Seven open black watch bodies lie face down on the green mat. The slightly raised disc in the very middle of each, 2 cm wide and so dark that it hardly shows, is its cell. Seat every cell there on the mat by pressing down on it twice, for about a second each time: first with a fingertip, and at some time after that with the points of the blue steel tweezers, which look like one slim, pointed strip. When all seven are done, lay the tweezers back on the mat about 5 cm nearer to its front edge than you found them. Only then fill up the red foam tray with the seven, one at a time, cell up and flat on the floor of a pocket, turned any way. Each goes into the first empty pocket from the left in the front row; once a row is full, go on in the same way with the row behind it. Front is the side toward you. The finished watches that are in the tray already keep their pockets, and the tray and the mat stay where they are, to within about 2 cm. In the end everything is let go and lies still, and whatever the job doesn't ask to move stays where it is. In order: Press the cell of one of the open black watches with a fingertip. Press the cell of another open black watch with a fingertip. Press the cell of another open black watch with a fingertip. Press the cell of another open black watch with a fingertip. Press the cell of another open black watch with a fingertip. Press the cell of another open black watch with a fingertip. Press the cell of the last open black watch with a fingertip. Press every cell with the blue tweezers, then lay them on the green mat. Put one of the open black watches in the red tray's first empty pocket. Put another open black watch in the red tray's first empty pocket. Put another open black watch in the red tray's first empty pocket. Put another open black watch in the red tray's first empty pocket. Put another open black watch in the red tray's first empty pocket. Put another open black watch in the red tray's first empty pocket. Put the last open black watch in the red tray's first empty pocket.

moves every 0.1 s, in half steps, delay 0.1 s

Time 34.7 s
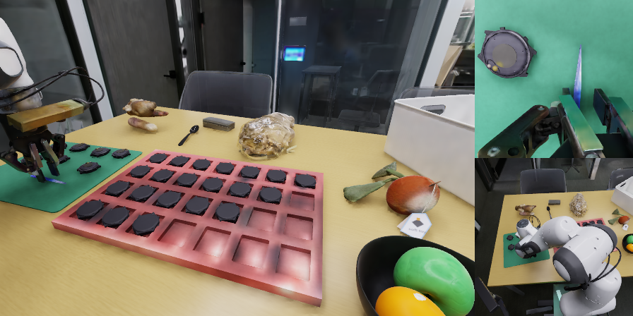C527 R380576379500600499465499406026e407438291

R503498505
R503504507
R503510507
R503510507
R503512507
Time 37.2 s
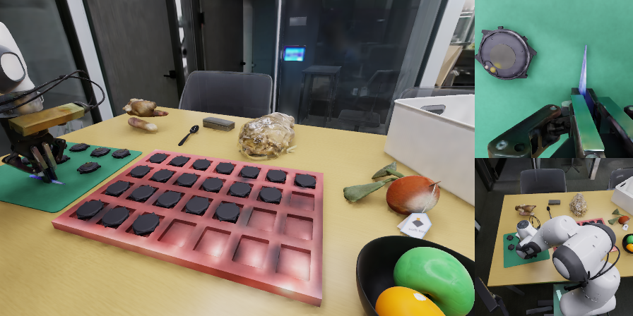C527 R380578380500600500465500406007e407439293

R503500505
R503500505
R503500505
R503500505
R503476505
R503454505
R505454511
R506460511
R508466513497500504493
R508470515497500508493
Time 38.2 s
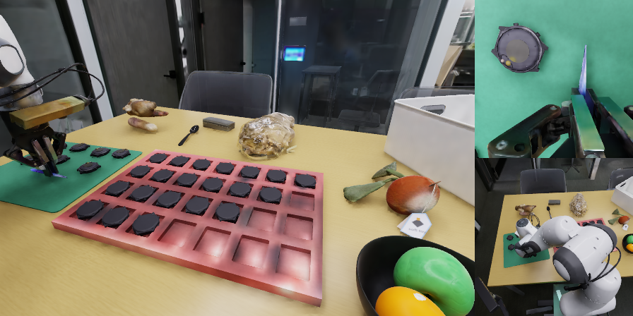C527 R381575383500600502465502406007e407438291

R511460520503500523493
R513448522507500535493
R516438527513500546493
R518432527519498549493
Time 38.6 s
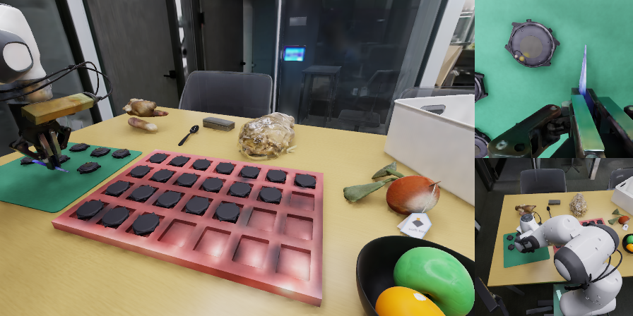C527 R381571386488599504464499407007e408438290

R517440525521498550493
R515450520523498550493
R512460518521498552493
R510464514521496552493
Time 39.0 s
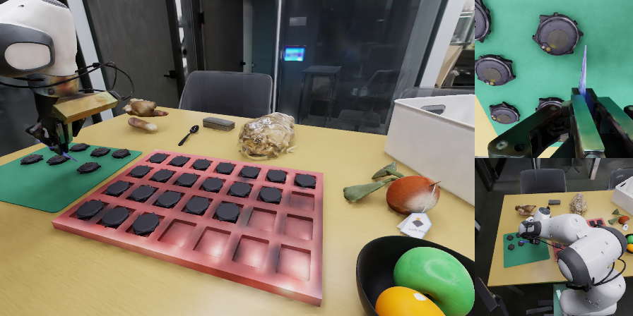C527 R385564392463592514463500407007e409436287

R508466513521496553493
R505464519519496551493
R499468520516496543493
R497472522516496543493
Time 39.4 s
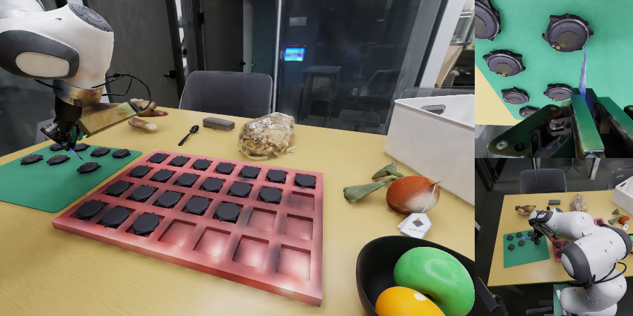C527 R389561393444580522463500407007e413437287

R495474521516496545493
R495476520516496543493
R497484518514496532493
R493490517511496524493
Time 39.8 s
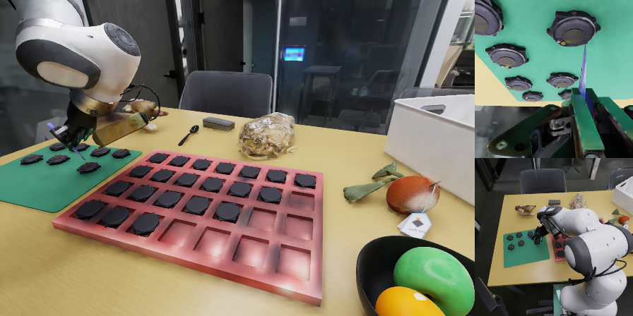C527 R391561394432569526463499407007e418438289

R488494516508498517493
R484488516508498513493
R484482514506498511493
R486478512507498509493
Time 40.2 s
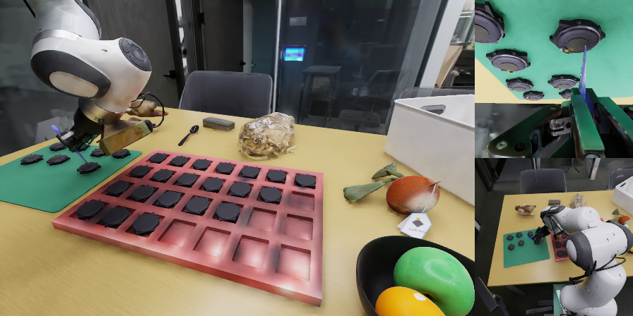C527 R391563395429565526464499407007e421440292

R488476512507498509493
R488476512507498509493
R488476512507498509493
R489478508505498509493
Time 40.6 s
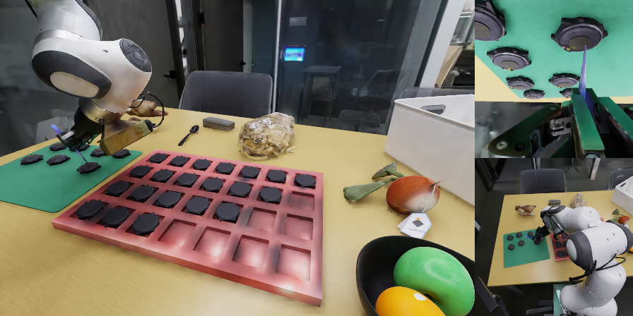C527 R391562396428564527464499407007e421440292

R493486505503500507493
R496492501
hold
hold
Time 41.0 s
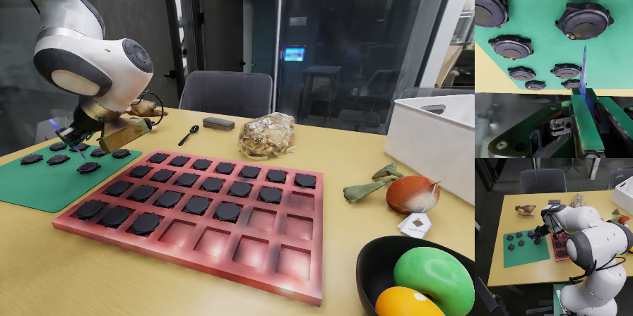C527 R390560397426562528464500407007e421440292

hold
hold
hold
hold
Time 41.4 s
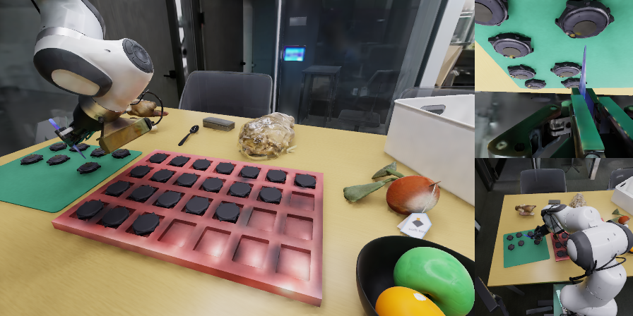C527 R389560397426561528465500407007e422440292

hold
R505508497
R507514495
R505518497
R504520499
R504522501
R504524503
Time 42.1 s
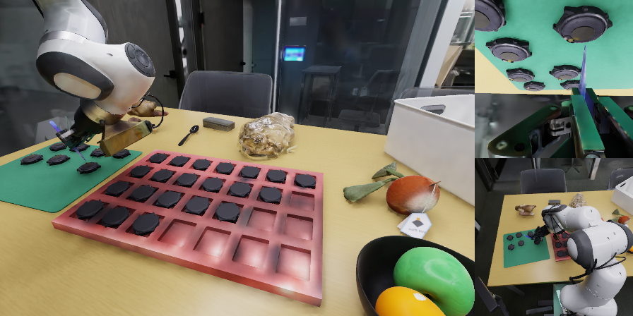C527 R390561396426561528465499406007e423441293

R505524505
R507524507
R509518509
R508514511
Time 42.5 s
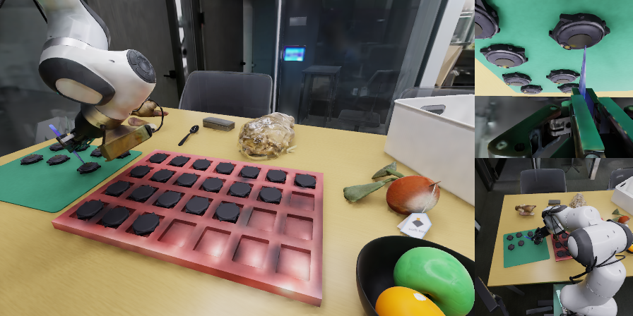C527 R389564395425560527465498406007e424442294

R508510511
R508510511
R508510511
R508510511
R508510511
R509510509
R505510507
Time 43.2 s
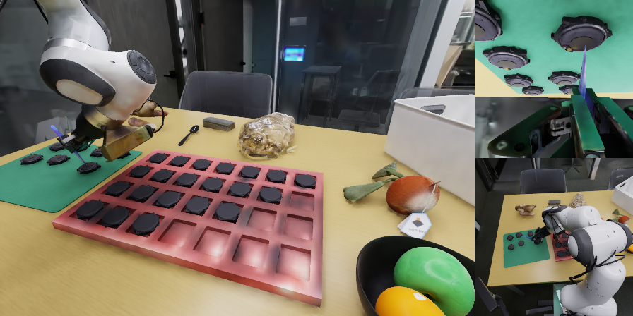C527 R389564396425560527465499406007e424442294

R505510505
R505508505
R505508505
R505508505
R503508505
R504508503
R504508503
R504486503
R504462503
R515458520
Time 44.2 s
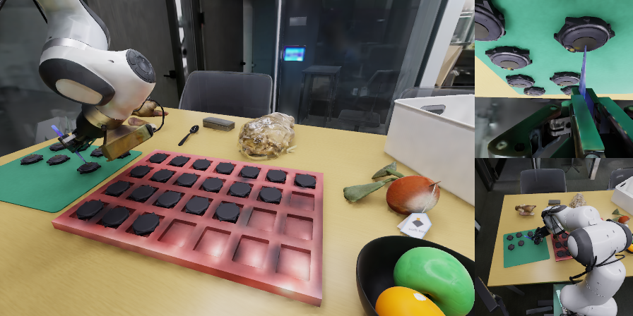C527 R390564397426561528464500407007e424442294

R525454536
R535462550
R544472561494496499493
R537482554492494501493
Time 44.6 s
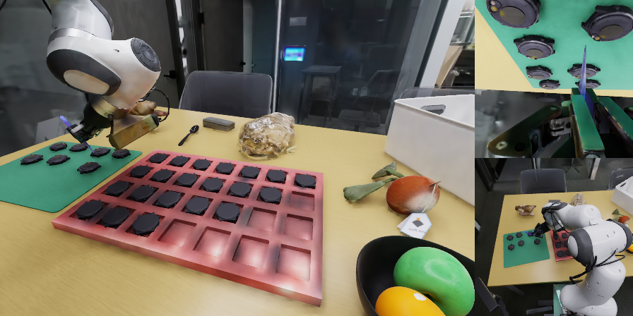C527 R394559404428562531463504407007e425442295

R532498555491494505493
R525506548491494507493
R520510541491494507493
R517508533491492507493
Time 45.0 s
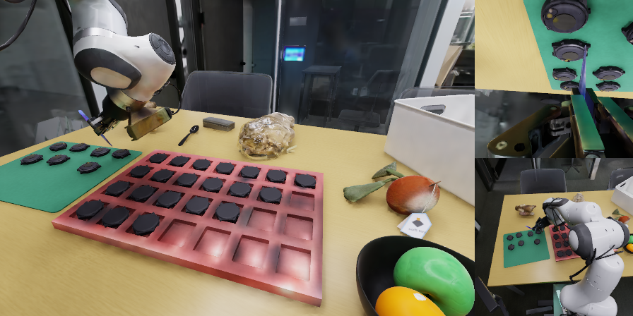C527 R401559414429562532462504408007e429446299

R509502522491492505493
R501504508491492505493
R495506495491492505493
R492504487490492503493
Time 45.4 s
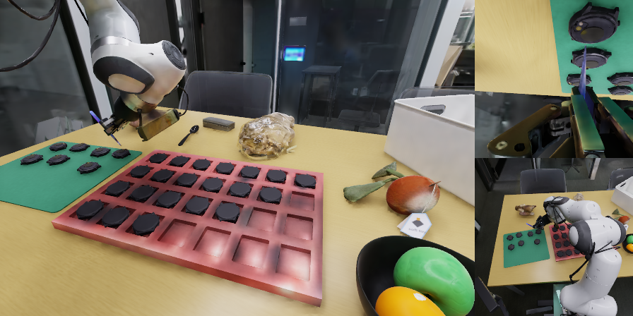C527 R404561419428561533462504408007e433451304

R490500484490492503493
R492494485492492503493
R492490485492494501493
R492490483492494501493
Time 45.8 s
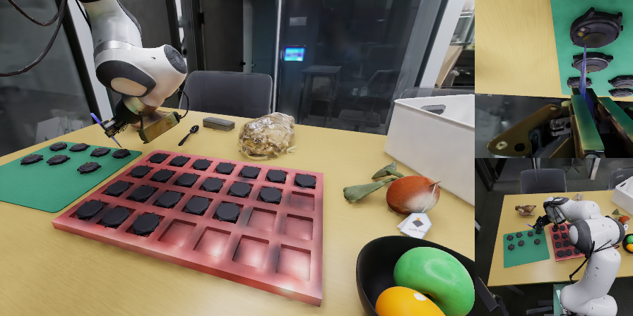C527 R404563419428561532462504408007e433452305

R492494483492494501493
R492498483492494503493
R496502487494496501493
R495508489496496501493
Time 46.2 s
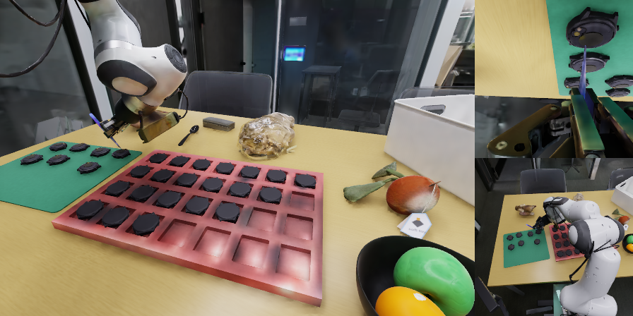C527 R403563419427562530463502407007e433452305

R497510492
R495514491
R497510493
R497508493
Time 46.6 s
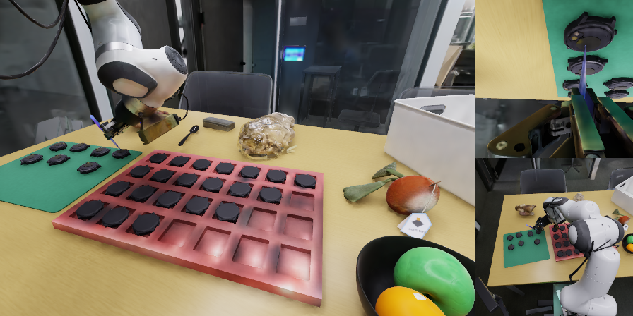C527 R403564418427562529463501407007e433452305

R497508493
R497508493
R497508493
R497508493
R497508493
R497508493
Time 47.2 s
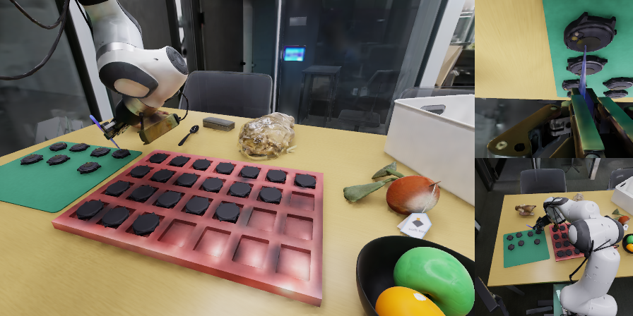C527 R403564418427562529464501407007e433453306

R497508493
R497508493
R497508493
R497508493
R497508493
R497508493
R497506493
R497506493
R497484493
R497462493
R470456500
R445452506
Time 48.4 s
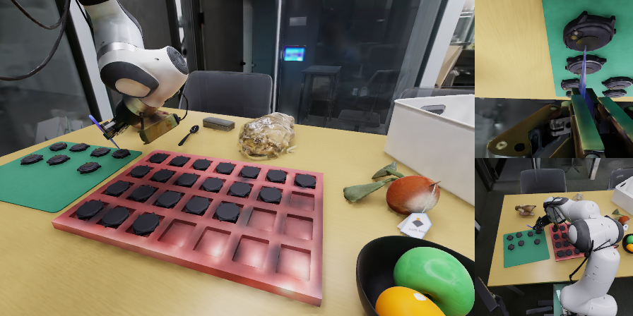C527 R403564418426561528465500406007e433453306

R424460511
R417468514
R425478515
R441484518502508498493
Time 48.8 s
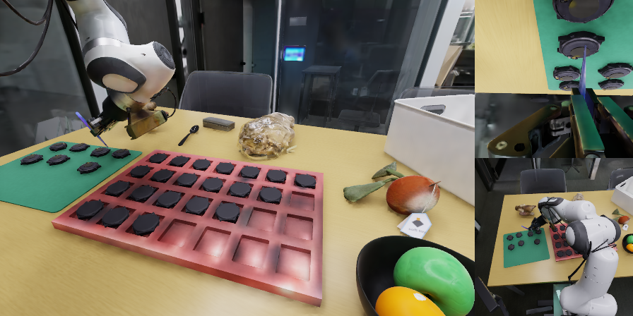C527 R392561419425562524468498405007e430452307

R455486516504510499493
R474488512504510501493
R488494510504510501493
R497502508504510501493
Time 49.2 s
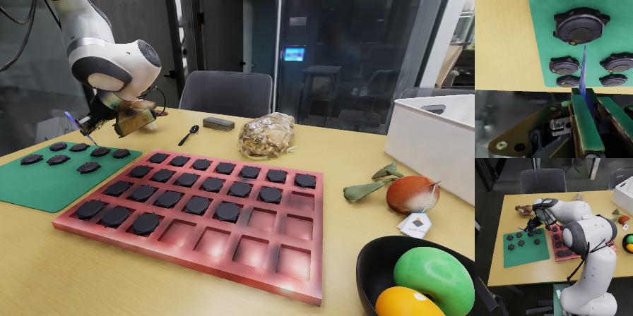C527 R385561420425562523469499405007e428452308

R501500508504510501493
R499496508504510501493
R499490510504510501493
R499486510506510501493
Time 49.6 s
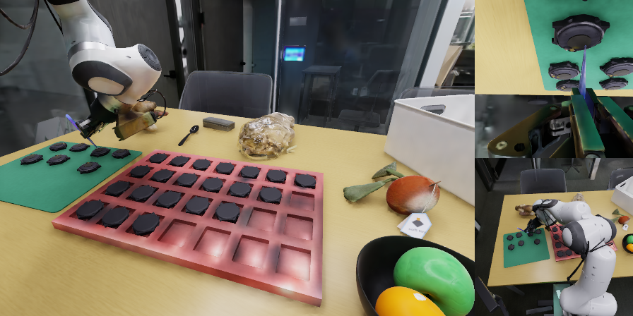C527 R385564420425562523469498405007e428453309

R499484510506508501493
R499488510506508501493
R499494506504506499493
R502502500
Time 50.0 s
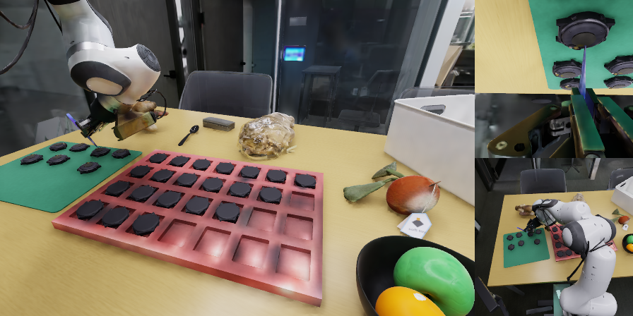C527 R385563421426562526466498406007e428453309

R502508498
R502510498
R502512498
R500508500
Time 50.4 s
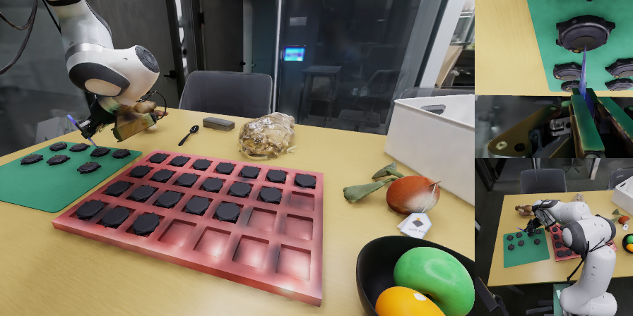C527 R385564421426562526465498406007e428453309

R500508500
R500508500
R500508500
R500508500
R500508500
R502506500
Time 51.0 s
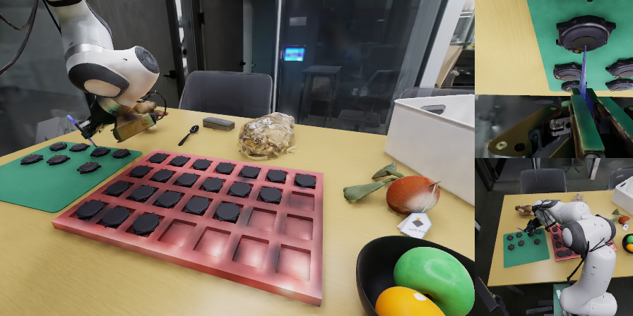C527 R385564421426562527465499406007e428453309

R502506498
R502506498
R502506498
R502506498
R502506498
R502506498
R502506498
R502506498
R502506498
R502484498
R504462499
R483456508
R463454517
R437456527
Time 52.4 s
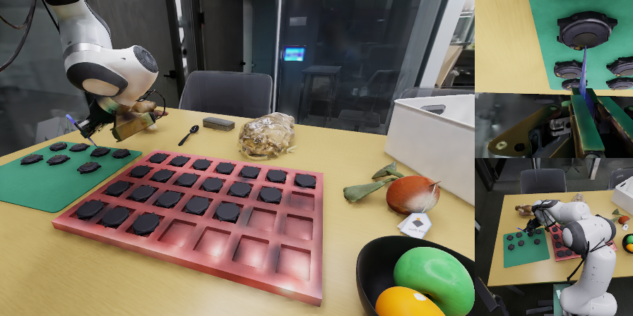C527 R384563421426562527465500406007e428453309

R422462537
R426470538
R428482540
R438492539
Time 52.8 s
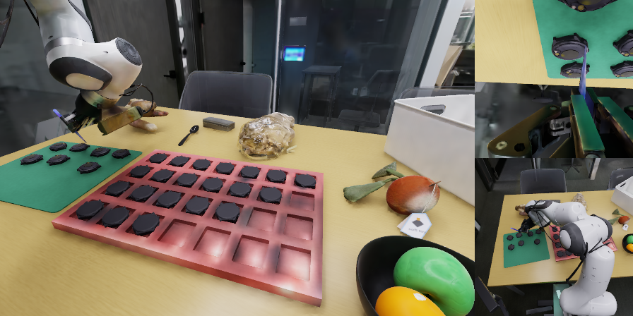C527 R373560424427562527466501406007e425453310

R446498539
R454500538
R467496534
R480498529
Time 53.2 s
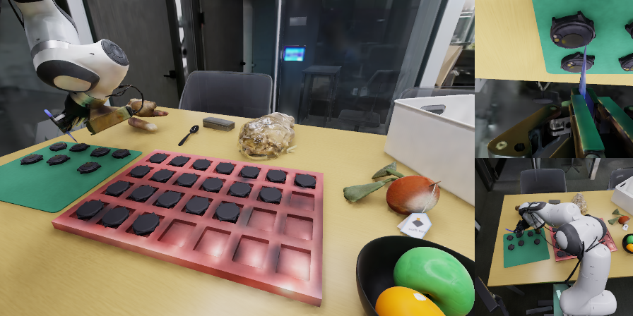C527 R365561427427563527466501406007e422454313

R491502523
R497498520
R499494518
R497490518
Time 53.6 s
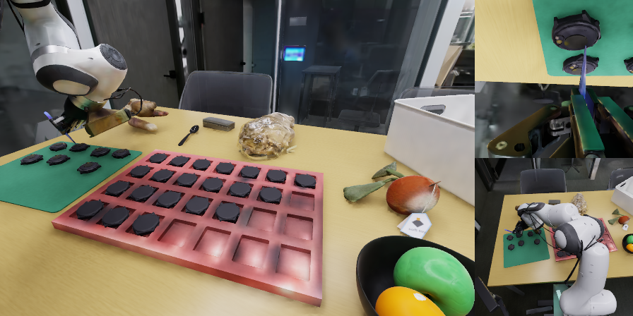C527 R364563428427562527465500406007e422456315

R498486516
R498486516
R498492512
R497500508
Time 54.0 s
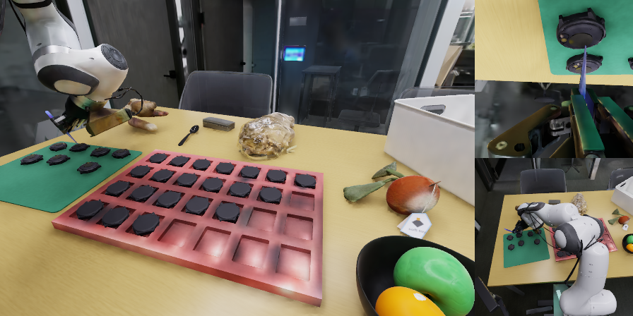C527 R364563430427562528465500406007e422457315

R498512502
R500518500
R502520500
R502520500
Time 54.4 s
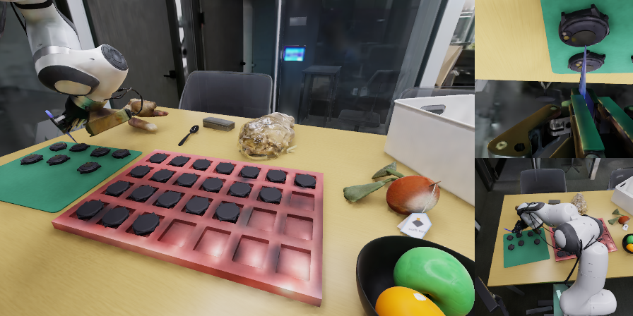C527 R363563430426562528464500407007e422457316

R502516500
R502510500
R502508500
R502510500
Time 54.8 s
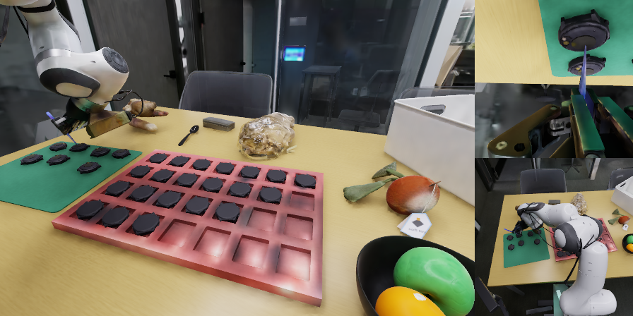C527 R363565430426561528464499407007e423458317

R502510500
R502508500
R504508501
R504508501
R504508499
R504508499
R504508499
R504508499
R504508499
R504508499
R504508499
R504508499
R504484499
R504462499
R488458502
R469458502
R439462499
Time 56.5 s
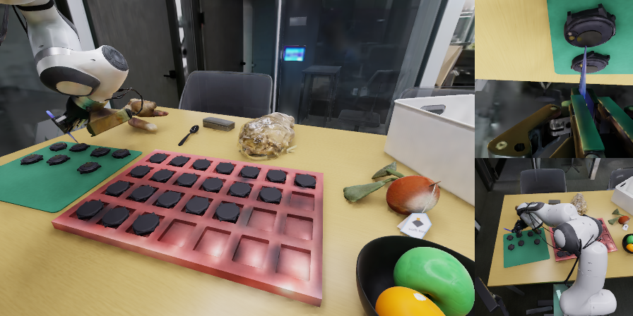C527 R362563432426562528465501406007e422458317

R421466499
R436472497
R439480499
R449488501
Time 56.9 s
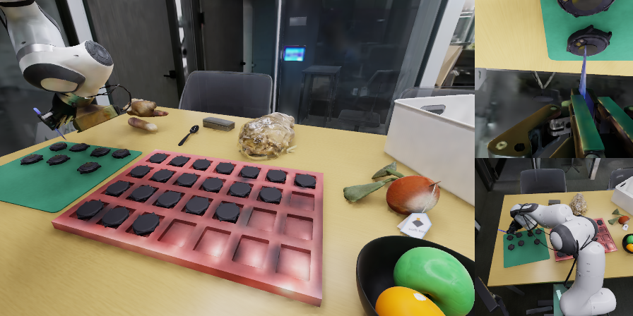C527 R352561432427562527466501406007e418458318

R455492504
R461494504
R473500504
R485504504497504504493
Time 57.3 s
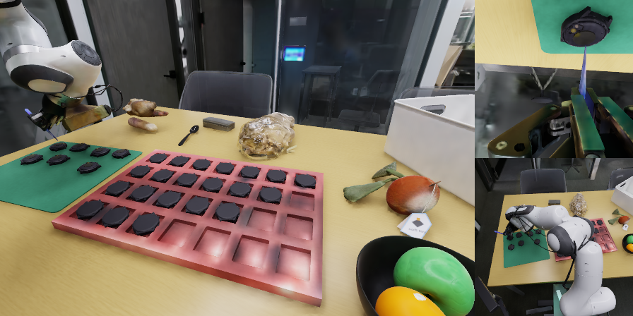C527 R346562433427563527466501406007e415459319

R493500503497504506493
R496494501497502506493
R496488501
R496482501
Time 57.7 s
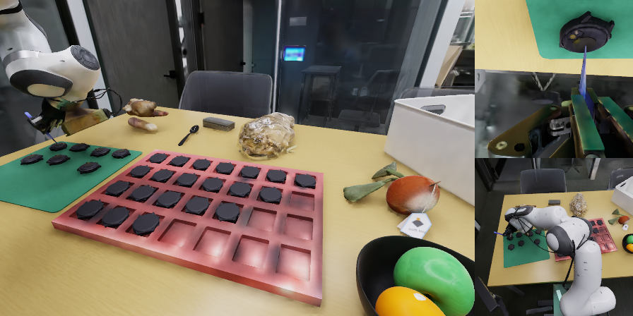C527 R345565433427563527465501406007e415461321

R496480499
R496484499
R498490498
R501500496
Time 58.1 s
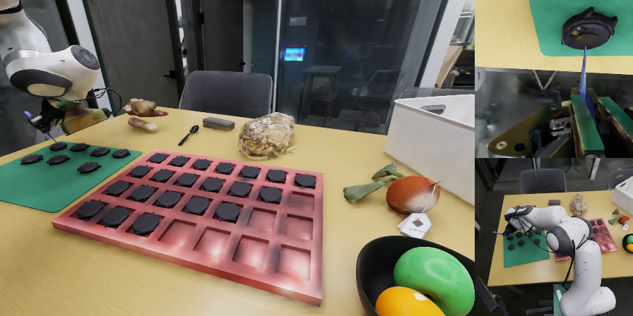C527 R344564434427563527466501406007e415461321

R503508496
R503510496
R502512498
R502508498
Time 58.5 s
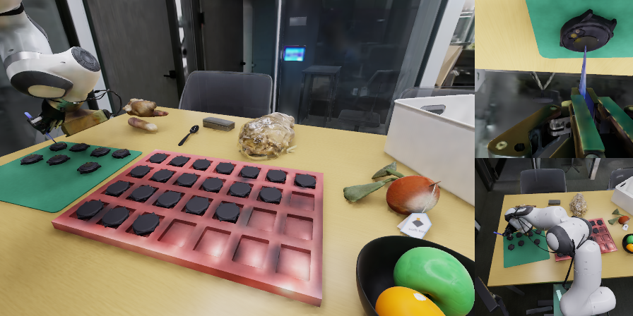C527 R344565433427562527465500406007e415461321

R502508498
R502508498
R502508498
R502508498
R502508498
R503508496
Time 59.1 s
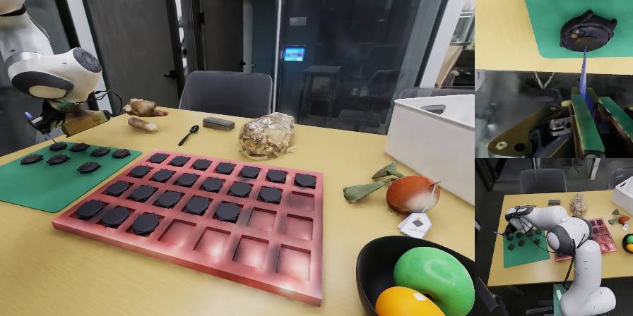C527 R344565433426562527465499406007e416462321

R503508496
R503508496
R503508496
R503508496
R503508496
R503508496
R503508496
R503508496
R503508496
R503484496
R503462496
R497458477
R492454456
R487458425
R484464399
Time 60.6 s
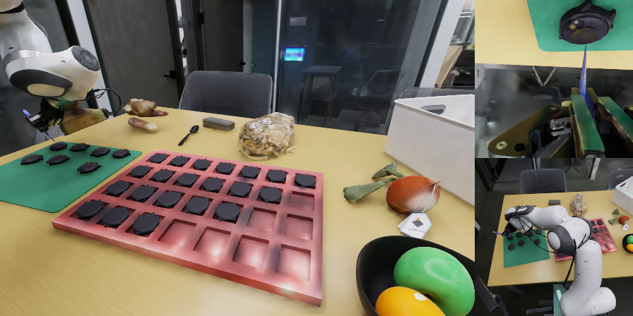C527 R343562433425561527465499406007e416461320

R490472402
R494484400
R499490409501502494493
R502494415501502494493
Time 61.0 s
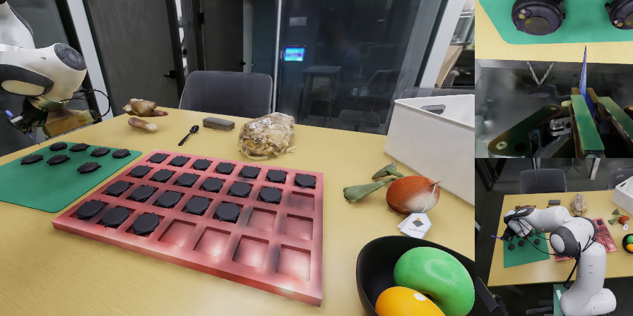C527 R339561422425560527466498406007e416455315

R503496426
R506492442
R510496459
R512498471
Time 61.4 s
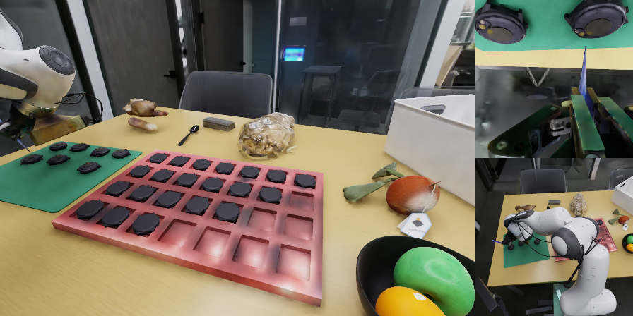C527 R337562414425561526466498406007e416452312

R513496480
R512492484
R510490485
R508488487
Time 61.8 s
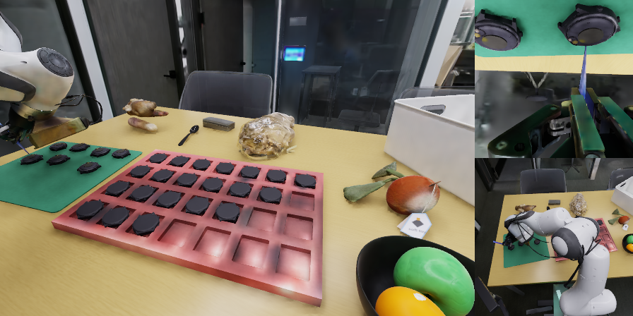C527 R338564413426562526466499406007e416452312

R508488487
R508492487
R508496489
R505504493
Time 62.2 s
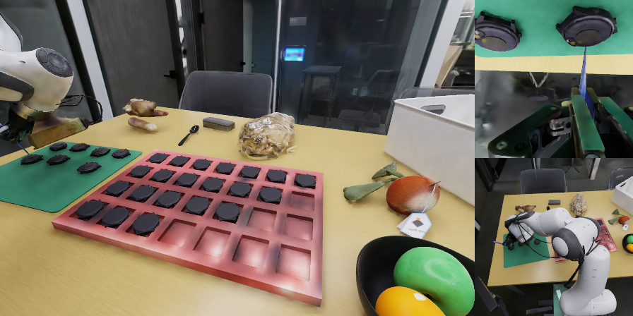C527 R338563412426562527465499406007e415451311

R503510494
R501514496
R500516500
R498512502
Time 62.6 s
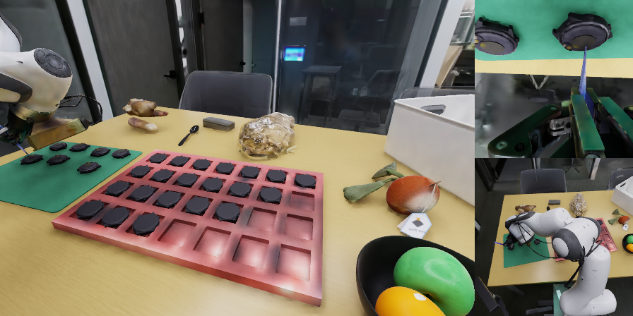C527 R339564411427562527465500406007e415451311

R497510504
R497508506
R497508506
R497508506
R497508506
R497508506
R497508506
R497508506
R497506506
R497506504
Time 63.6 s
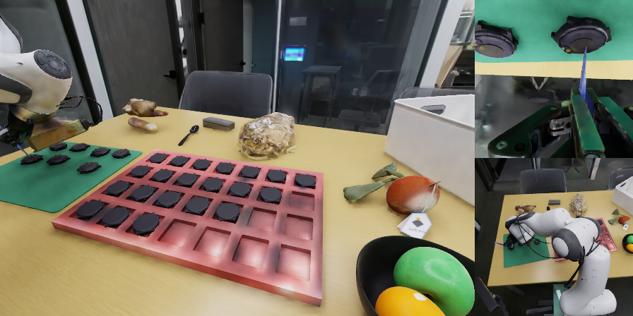C527 R339565411427562527465500406007e415451311

R497506504
R497506504
R497506504
R497506504
R497506504
R497484504
R497462504
R518458503
R536456499
R564458493
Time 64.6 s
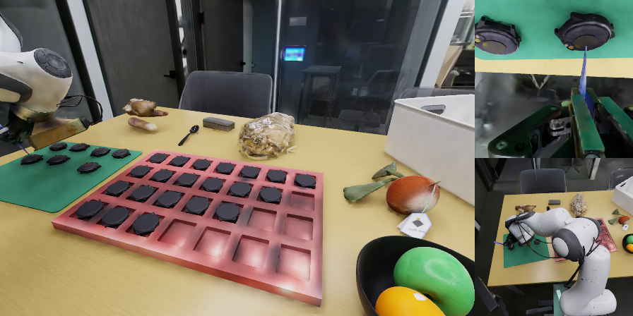C527 R339564412427562528464501407007e416451310

R583464484
R572472476
R571484470496494499493
R561492468496492497493
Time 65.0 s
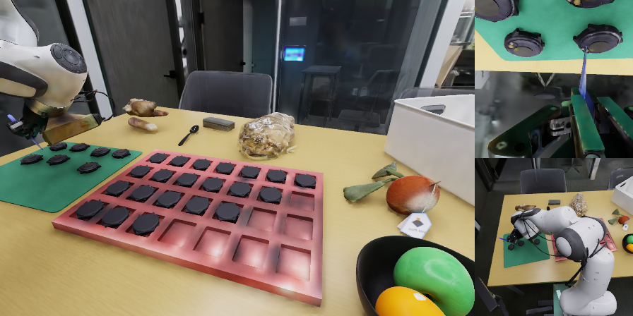C527 R349561414427561531462500408007e418449307

R555496468498492498493
R549496469498492498493
R533498470498492498493
R518502472496492497493
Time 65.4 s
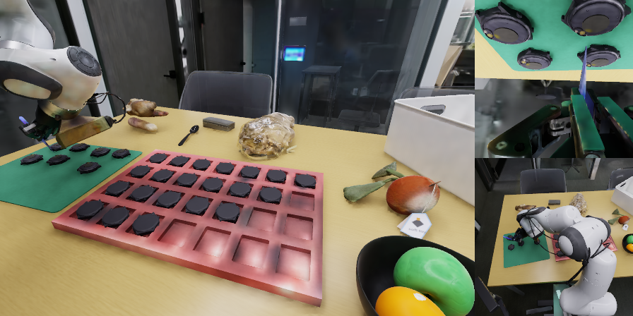C527 R357562413427560531461501408007e420448306

R508498475496492497493
R503494476496492497493
R503492480498492498493
R503492480498492498493
